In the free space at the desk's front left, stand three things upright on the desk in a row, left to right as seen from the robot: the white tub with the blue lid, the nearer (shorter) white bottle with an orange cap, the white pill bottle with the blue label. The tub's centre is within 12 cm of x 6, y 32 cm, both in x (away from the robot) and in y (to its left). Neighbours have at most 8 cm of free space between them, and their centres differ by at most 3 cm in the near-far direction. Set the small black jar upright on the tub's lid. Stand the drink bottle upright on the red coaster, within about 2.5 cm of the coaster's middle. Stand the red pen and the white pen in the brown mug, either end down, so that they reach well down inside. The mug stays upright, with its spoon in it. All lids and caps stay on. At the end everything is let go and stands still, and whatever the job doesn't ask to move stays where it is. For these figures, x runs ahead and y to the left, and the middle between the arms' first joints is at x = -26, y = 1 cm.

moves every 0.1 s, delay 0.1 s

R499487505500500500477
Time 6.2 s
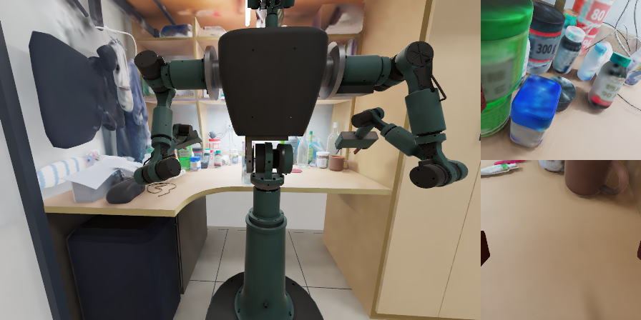C512 R640539485508565576600498491086e644534373 L433534520508536593595468505086e433539387

R499474512500500500477 L499502500
R497466518501500500490e533509565 L499502500
R496464520e537502575
R496464522
R494464523
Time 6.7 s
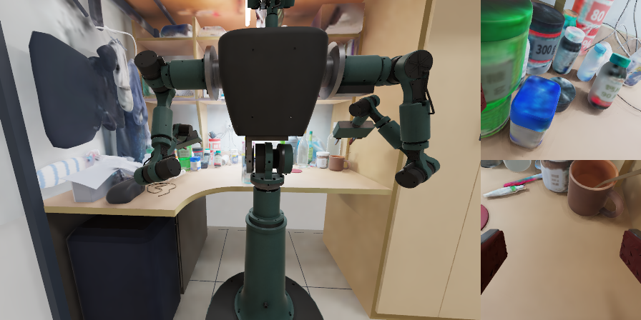C512 R638524493508566575600498491065e653536403 L433533520508536593594468505086e433539387

R493465523e506487579
R492465524e504480576
R496480514
R500493505
hold
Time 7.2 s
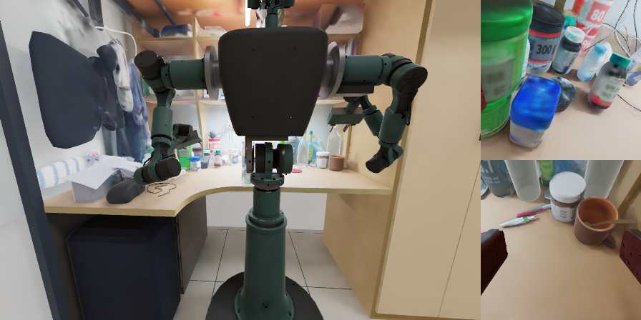C512 R635511501508565576600498492065e654532432 L433533520508536593595468505086e433539387

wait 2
R500500503e500500502
R498503507499502501500e498499504
R496507511497503503500e496499507
R493511517496504504500e494499509
R491515522495506505500e491498511
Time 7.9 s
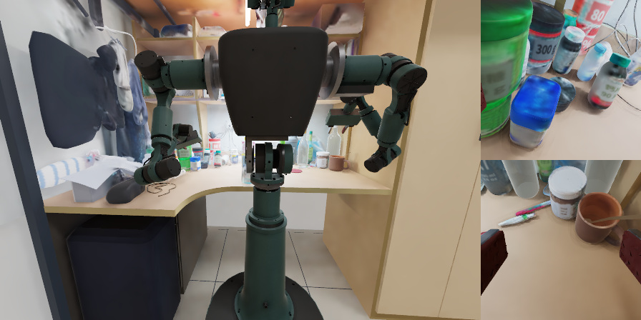C512 R634514504509568573599500488065e653532434 L433533520508536593595468505086e433539387

R489518526494507505500e489498514
R487519528494508506500e488497516
R485522531493509507500e487495518
R485524531492510507500e485494519
R484527532492511506500e484493521
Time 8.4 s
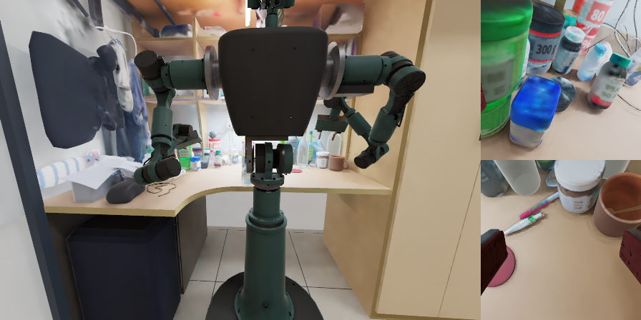C512 R627525519511577563596509472065e647530443 L433533520508536593595468505086e433539387

R483528532492512506500e483491521
R483528531491513506500e482490523
R483528529491513505500e481488523
R484528526492514505500e481487522
R485527524492515504500e481486521
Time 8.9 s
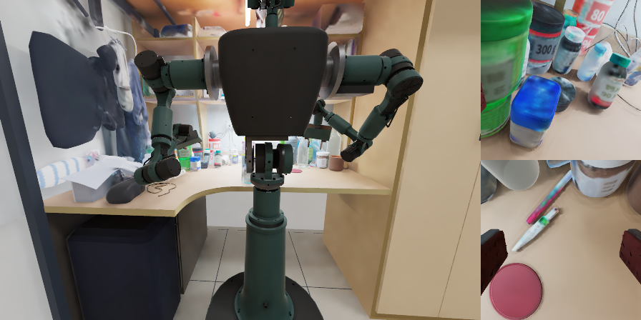C512 R617542536517588544583512445065e636524455 L433533520508536593595468505086e433539387

R488525520493515503500e481485520
R490524517494515502500e481485518
R491523515494515501500e481484518
R493520512494515501500e482483517
R496517510495515500500e483484515
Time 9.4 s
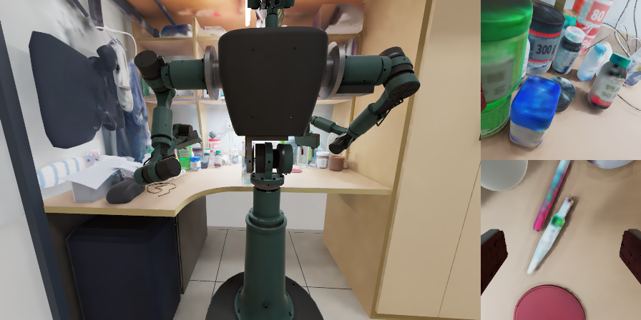C512 R613554544523593529565507424065e627517464 L433533520508536593595468505086e433539387

R498515508496514500500e484485513
R499513505497512499500e486486511
R500510503497511499500e488488509
R501508503498510499500e489488508
R501506502499508499500e492491506
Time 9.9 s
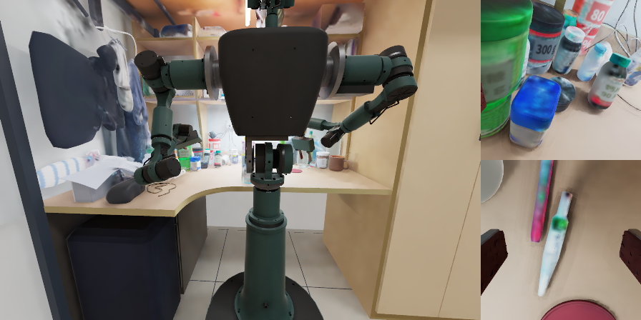C512 R612561547530594516545501411065e620510470 L433533520508536593595468505086e433539387

R501504501499506499500e494493504
R501502500499503500500e496496503
Re499499501
hold
hold
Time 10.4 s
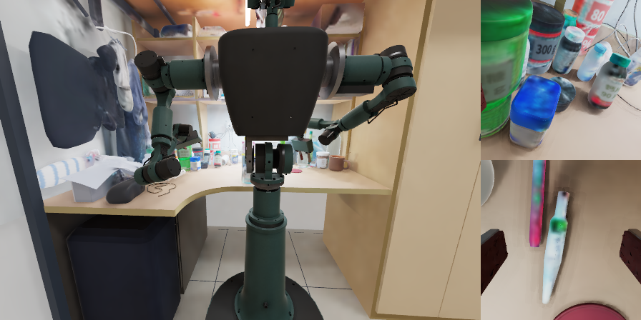C512 R612562547532594513538500408065e617507471 L433533520508536593595468505086e433539387

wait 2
R501511503e498500500
R504530506e495501498
R505533505e495502498
R503517501e497502498
R500503500
hold
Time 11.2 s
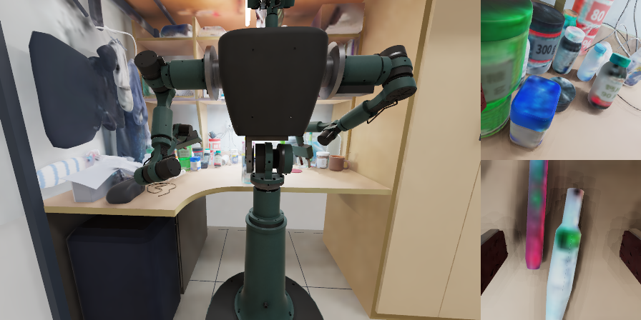C512 R614572550532594513538500408065e616508471 L433533520508536593595468505086e433539387

hold
hold
R500502500
R500503500
R500502500
R501502500500499500500
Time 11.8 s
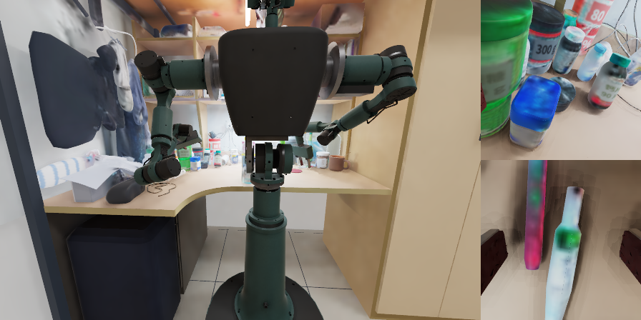C512 R614573550532594513538500407065e615508471 L433533520508536593595468505086e433539387

R500503500
R500503500
R500503500
R500502500
R500502500
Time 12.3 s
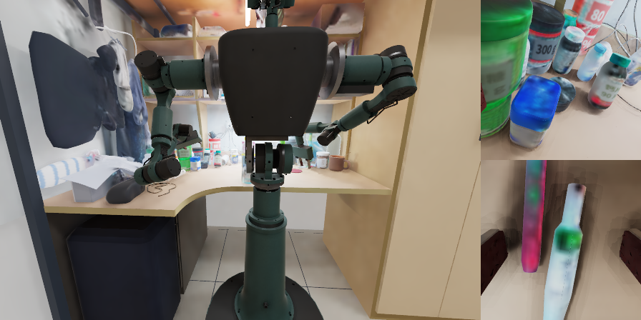C512 R614574550532594513539500408065e615508470 L433533520508536593595468505086e433539387

R500502500
R500503500
R500503500
R500500500
R500500500
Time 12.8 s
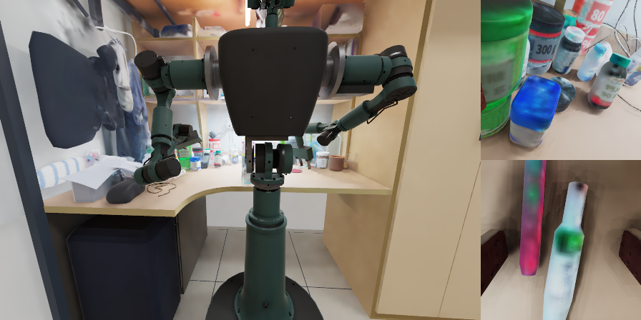C512 R614575550532594514539500408064e615508470 L433533520508536593595468505086e433539387

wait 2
R500500500
R500499500
R500499500500500500460
R500500500500500500460
R500500499500500500460
R500499500500500500469
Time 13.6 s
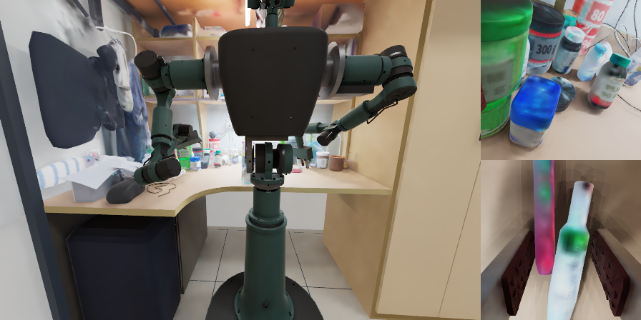C512 R614575550532594514539501408028e615508470 L433533520508536593595468505086e433539387

R500500500500500500477
R500500500500500500477
R500500500500500500477
R504488496
R509477492
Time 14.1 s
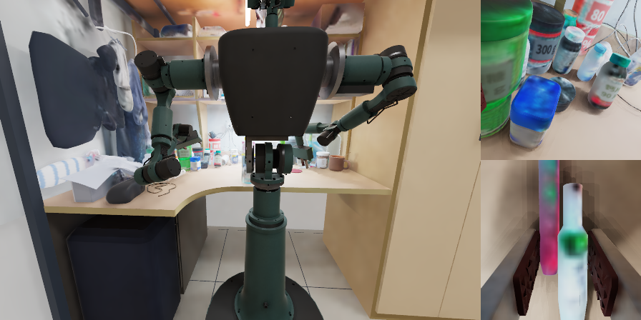C512 R614574549531594514540500408024e616509470 L433533520508536593595468505086e433539387

R517469486
R522464480
R526463478504499493490
R526464478508497486490
R526466476509496484490
